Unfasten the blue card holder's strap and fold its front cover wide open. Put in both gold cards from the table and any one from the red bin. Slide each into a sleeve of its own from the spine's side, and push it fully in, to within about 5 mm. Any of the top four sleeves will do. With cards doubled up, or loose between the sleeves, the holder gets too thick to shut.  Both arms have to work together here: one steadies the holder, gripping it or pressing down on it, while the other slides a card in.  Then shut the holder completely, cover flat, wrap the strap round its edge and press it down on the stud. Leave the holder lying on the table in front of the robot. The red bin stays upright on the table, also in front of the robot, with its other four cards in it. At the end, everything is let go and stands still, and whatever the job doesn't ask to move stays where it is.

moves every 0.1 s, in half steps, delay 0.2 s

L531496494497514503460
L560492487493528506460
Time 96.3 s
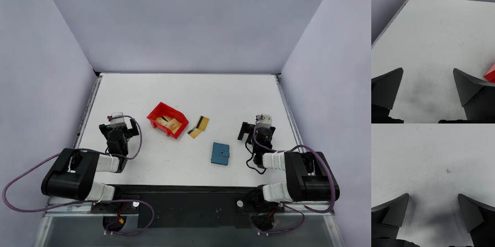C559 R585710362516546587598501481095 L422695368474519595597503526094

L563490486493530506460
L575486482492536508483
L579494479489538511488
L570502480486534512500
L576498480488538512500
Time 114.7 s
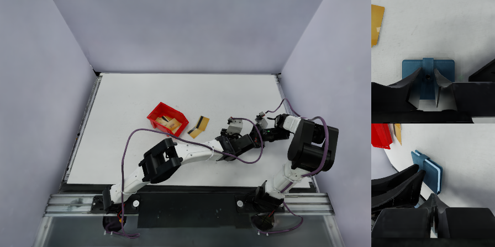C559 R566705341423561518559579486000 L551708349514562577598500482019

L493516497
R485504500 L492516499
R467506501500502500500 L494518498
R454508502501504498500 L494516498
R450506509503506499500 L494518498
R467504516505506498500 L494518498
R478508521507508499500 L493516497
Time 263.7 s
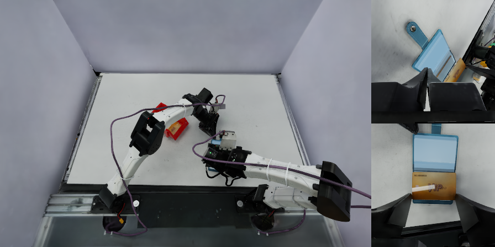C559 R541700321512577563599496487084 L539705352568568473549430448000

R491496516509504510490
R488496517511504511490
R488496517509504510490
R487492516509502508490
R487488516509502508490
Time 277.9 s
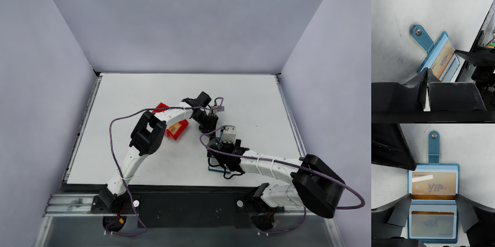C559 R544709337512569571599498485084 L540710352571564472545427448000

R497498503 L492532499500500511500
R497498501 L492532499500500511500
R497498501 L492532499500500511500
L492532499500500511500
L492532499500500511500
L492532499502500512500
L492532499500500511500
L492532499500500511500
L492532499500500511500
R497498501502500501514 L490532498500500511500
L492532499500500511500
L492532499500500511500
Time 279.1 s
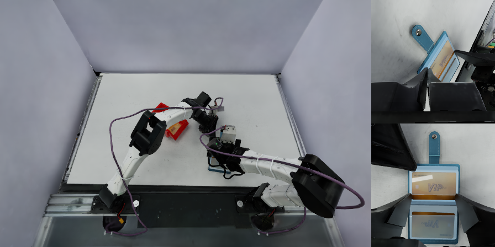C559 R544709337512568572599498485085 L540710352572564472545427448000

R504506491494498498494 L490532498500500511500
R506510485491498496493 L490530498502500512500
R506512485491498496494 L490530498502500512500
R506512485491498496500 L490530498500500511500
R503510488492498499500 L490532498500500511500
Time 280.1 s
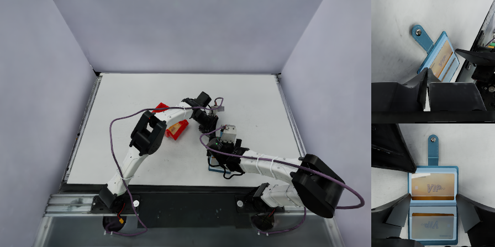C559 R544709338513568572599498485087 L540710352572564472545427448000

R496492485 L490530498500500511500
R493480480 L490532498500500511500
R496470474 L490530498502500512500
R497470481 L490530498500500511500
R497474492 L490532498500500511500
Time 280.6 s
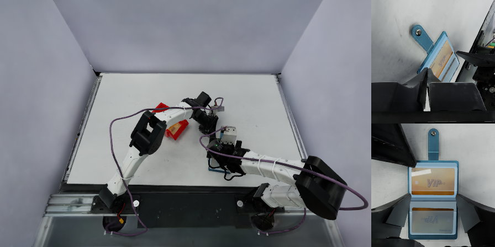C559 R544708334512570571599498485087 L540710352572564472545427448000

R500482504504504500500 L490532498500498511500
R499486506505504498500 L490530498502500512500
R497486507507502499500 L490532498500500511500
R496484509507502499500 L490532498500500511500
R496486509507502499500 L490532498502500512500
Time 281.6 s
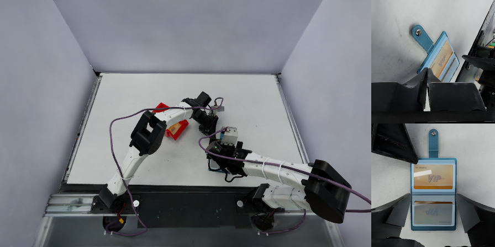C559 R543705333512568572599499484087 L540710352572564472545427448000

L490530498500498511500
R498490488496492498460 L490532498500500511500
R497478477494486498460 L490530498502500512500
R495476472491470496460 L490532498502500512500
R493478471489458495460 L490532498500498511500
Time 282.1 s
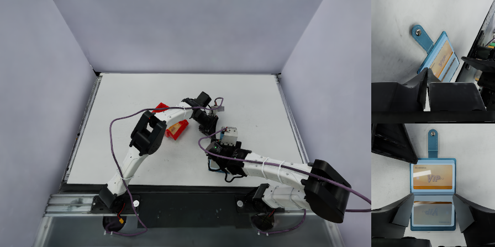C559 R543704332513568572599498485049 L540710352572564472545427448000

R494490469484448491460 L490530498500500511500
R495504465480444487472 L490532498500500511500
R499514461477440483493 L490532498502500512500
R501520457475438483500 L490532498502500512500
R503522458477438483500 L490532498500498511500
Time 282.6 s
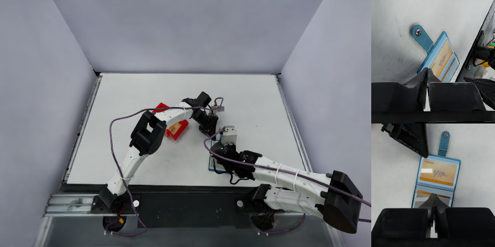C559 R541698329496570571599496509000 L540710352572564472545427448000

R501520457477438483500 L490530498500500511500
R501520457476436485500 L490530498500500511500
R499520456476436485500 L490530498502500512500
R498516458477436488500 L490530498502500512500
R493512456479434489500 L490532498500500511500
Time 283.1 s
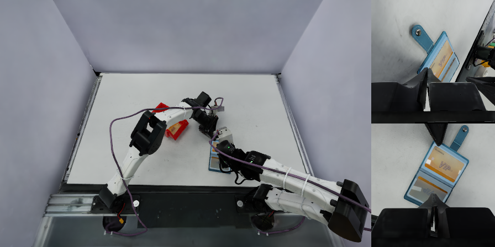C559 R541699324482578560591490540000 L540710352572564472545427448000

R492508457480434491500 L490530498500500511500
R489502460479434493500 L490530498502500512500
R487496464480434496500 L490530498502500512500
R483490464482434497500 L490532498500500511500
R483492464482434497500 L490530498500500511500
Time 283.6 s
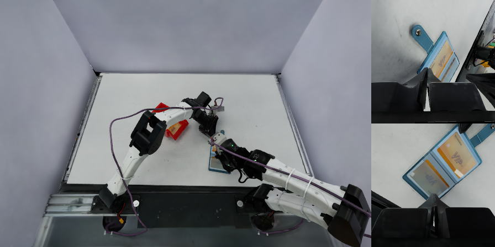C559 R542700318473586544572488568000 L540710352572564472545427448000

R484496461480434496500 L490532498502500512500
R486498461480436496500 L490532498502500512500
R486496461479436498500 L490532498502500512500
R487496460479436498500 L490532498500498511500
R489496460479436498500 L490530498500500511500
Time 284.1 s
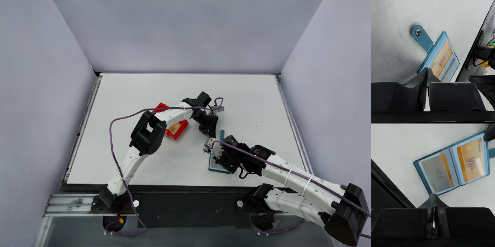C559 R541700314468591526545491589000 L540710352572564472545427448000

R487510460482446501500 L490532498502500512500
R487520460483458504500 L490532498502500512500
R487520464487470505500 L490532498500500511500
R490526467489480506500 L490530498500500511500
R491532466489484506500 L490532498502500512500
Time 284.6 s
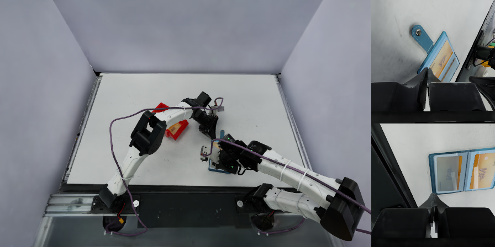C559 R541700311467594512522495597000 L540710352572564472545427448000

R492534468489488506500 L490532498502500512500
R488528473492490509500 L490532498500500511500
R484526476493492510500 L490530498500498511500
R484526476493492510500 L490532498500500511500
R484524476493494510500 L490532498502500512500
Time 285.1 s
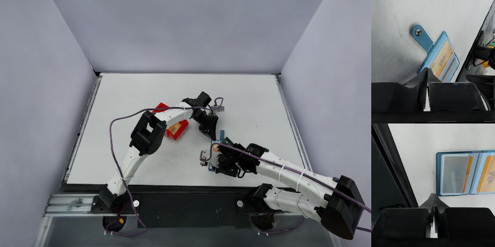C559 R541704308469595509518497598000 L540710352572564472545427448000

R486518481493496510500 L490530498502498512500
R487512484493498510500 L490530498500498511500
R488508486493498510500 L490532498500500511500
R489508485492496509500 L490532498502500512500
R492508483492496509500 L490532498502500512500
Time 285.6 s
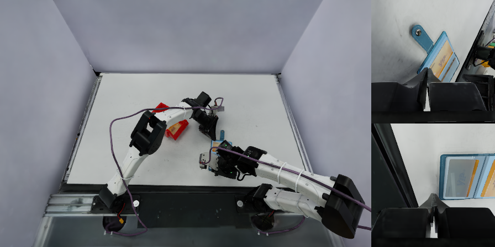C559 R540706307468594509517497598000 L540710352572564472545427448000

R492508483492496509500 L490530498502500512500
R493506486492496508500 L490530498500498511500
R493502491495498507500 L490532498500498511500
R493500495 L490532498502500512500
L490532498502500512500
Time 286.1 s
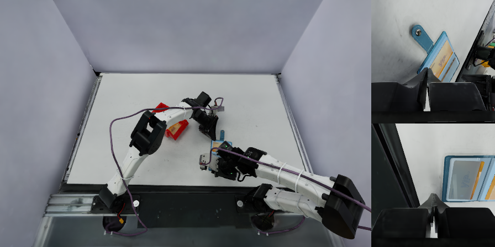C559 R540707305465594505516500599000 L540710352572564472545427448000

L490530498500500511500
L490532498500500511500
L490532498502500512500
L490532498502500512500
R503508508 L490530498502500512500
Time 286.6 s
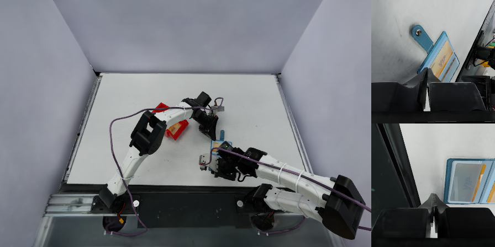C559 R539707305464593505515501599000 L540710352572564472545427448000

R503514512 L490530498500500511500
R503514512 L490532498500500511500
R502516510 L490532498502500512500
R501518509 L490530498502500512500
R501514507 L490530498502500512500
R499516506 L490530498502500512500
R498516504 L490532498500500511500
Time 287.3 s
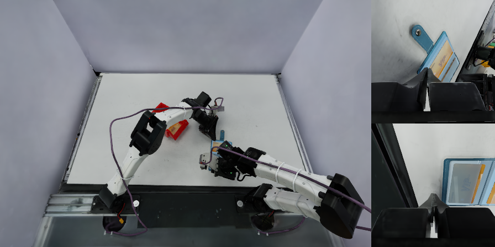C559 R540710306464593505516501599000 L540710352572564472545427448000

R498518504 L490530498502500512500
R501520503 L490530498502500512500
R498514504 L490530498500500511500
R498508504 L490532498500500511500
R498504504 L490530498502500512500
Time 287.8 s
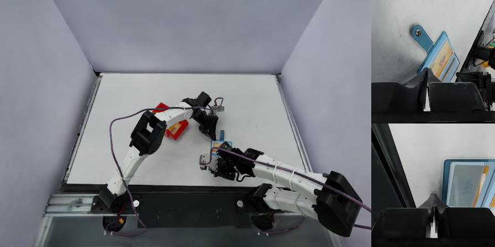C559 R540713306464593505516501599000 L540710352572564472545427448000

R499504502 L490530498502500512500
R502504501 L490532498502500512500
R502504501 L490532498500500511500
R502504501 L490530498500500511500
L490530498502500512500
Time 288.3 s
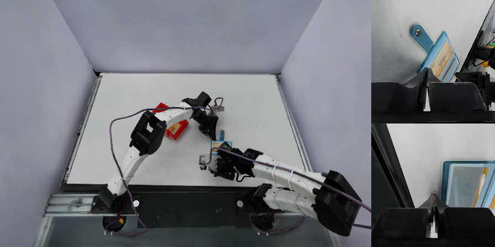C559 R539713307464593505516501599000 L540710352572564472545427448000

L490530498502500512500
L490532498500500511500
R493490517504500502500 L490532498500500511500
R485480530505500504500 L490532498502500512500
R487478536505500504500 L490530498502500512500
R488478538507500505500 L490530498502500512500
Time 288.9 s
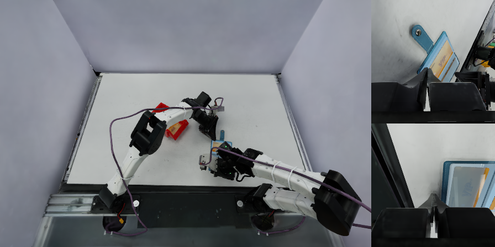C559 R539713307464593505516501599000 L540710352572564472545427448000

R489476530507498505500 L490532498500500511500
R488474528507498505500 L490530498500500511500
R488468528509498504500 L490530498502500512500
R488460528509498504500 L490532498502500512500
R490452528512498503500 L490532498500500511500
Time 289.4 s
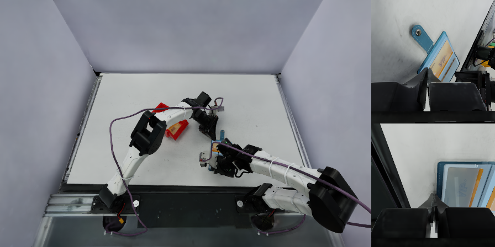C559 R539713309463593502516504599000 L540710352572564472545427448000

R489446530512500503500 L490532498500500511500
R491442531514500504500 L490530498502500512500
R492440534514500504500 L490532498502500512500
R496454529512500503500 L490530498500500511500
R499468523510500502500 L490532498500500511500
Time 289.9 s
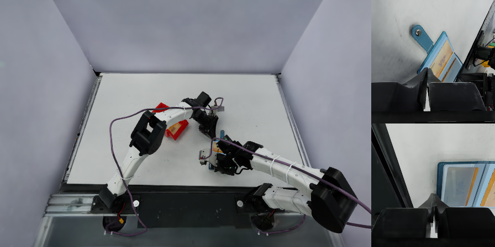C559 R539708310464593501515504599000 L540710352572564472545427448000

R502482516511500500500 L490532498502500512500
R505488513509500499500 L490532498502500512500
R507492509508502497500 L490530498502500512500
R507494509508502497500 L490530498500500511500
R507494509508502497500 L490530498500500511500
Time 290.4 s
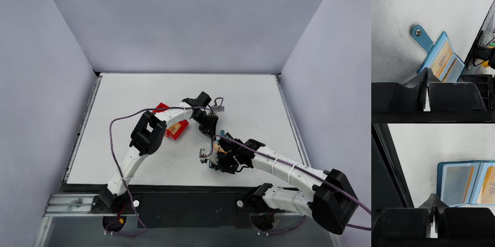C559 R539706310463593501514505599000 L540710352572564472545427448000

R507494509507502499500 L490532498502500512500
R507494509507502499500 L490532498502500512500
R507494509507502499500 L490532498500500511500
R505494509507502499500 L490532498502500512500
R506496507 L490532498502500512500
R506498507 L490530498500500511500
R504500506 L490532498500498511500
R505502504 L490530498502500512500
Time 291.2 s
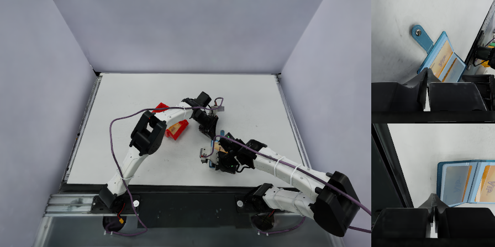C559 R539705311462593503515503599000 L540710352572564472545427448000

R505502504 L490532498502500512500
R505502504 L490532498502500512500
R505502504 L490532498500498511500
R503500503 L490530498500500511500
R503500503 L490532498500500511500
L490532498500500511500
L490532498500500511500
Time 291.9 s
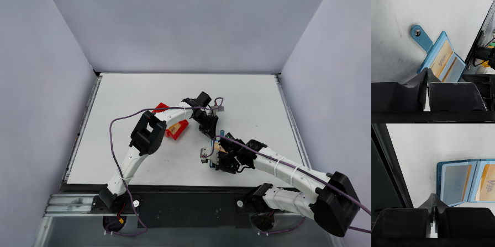C559 R540705311464593504515502599000 L540710352572564472545427448000

L490532498500500511500
L490532498500500511500
L490532498500500511500
L490532498500500511500
L490530498500500511500
L490532498500500511500
L490532498500500511500
L490530498500500511500
L490532498500500511500
R497498503512498498500 L490532498500500511500
R498496506523498497500 L490532498500500511500
R499496508533500494500 L490532498500500511500
R495494511539500495500 L490532498500500511500
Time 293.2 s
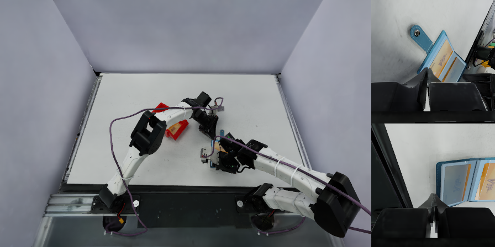C559 R541705311465593507515498599000 L540710352572564472545427448000

R494494513539504495500 L490532498500500511500
R496494515539506495500 L491532496500500511500
R497494518539506495500 L490532498500500511500
R497492523541508496500 L490532498500500511500
R497490527544508495500 L490532498500500511500
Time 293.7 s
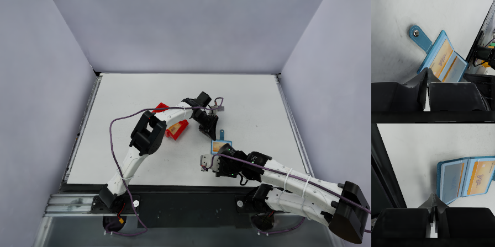C559 R541705311468591527511475596000 L540710352572564472545427448000

R499488532545508496500 L490532498500500511500
R498490534538508497500 L490532498500500511500
R500494530529506499500 L490532498500500511500
R501494538520504500500 L490532498500500511500
R502496540511500500500 L490530498500500511500
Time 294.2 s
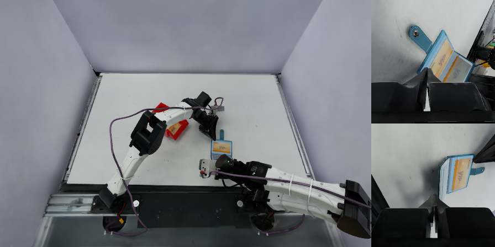C559 R542703318472581551512450586000 L540710352572564472545427448000

R500496546506498501500 L490532498500500511500
R500500546504496500500 L490532498500500511500
R488498538500490500500 L491532496500500511500
R478496530498488504500 L490530498500500511500
R471492522497486507500 L490532498500500511500
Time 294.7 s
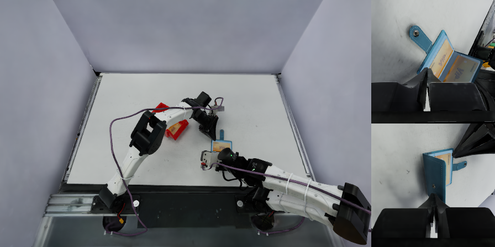C559 R546701328477576561515441579000 L540710352572564472545427448000

R466488518495486511500 L489532495500500511500
R463486515495486511500 L489530495500500511500
R465490505495488511500 L489532495500500511500
R467496497493488510500 L489532495500500511500
R472504490492490509500 L490532493499500513500
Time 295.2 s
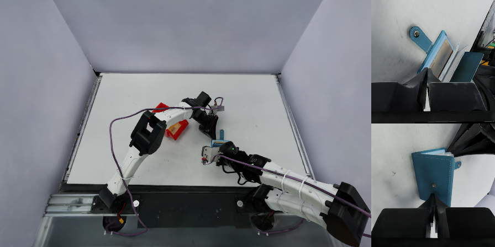C559 R546701333478576561513440579000 L540710352572564473545427448000

R476508485491490507500 L490532493499500513500
R478512484489492506500 L489532495499500513500
R480512485489492506500 L489532495499500513500
R480512485489492506500 L489532495499500513500
R480512485489492506500 L490532493499500513500
R480512485489492506500 L490532493499500513500
R481512483489492506500 L490532493499500513500
R482510486491492505500 L490532493500500511500
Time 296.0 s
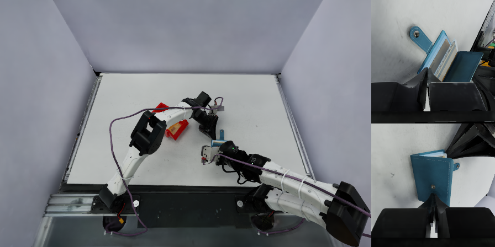C559 R546701333476576561513440579000 L540710352572564473545427448000

R486506487494494504500 L490532493499500513500
R491504492495496502500 L489532495499500513500
R496502494 L490532493499500513500
R497502497 L489532495499500513500
L490532493499500513500
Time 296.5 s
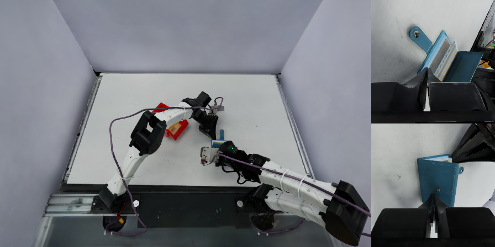C559 R544702331473577557511443582000 L540710352572564473545427448000

L490532493499500513500
L490532493500500511500
L488510497499500513500
L487490499499500513500
R499496502 L481476509499498513500
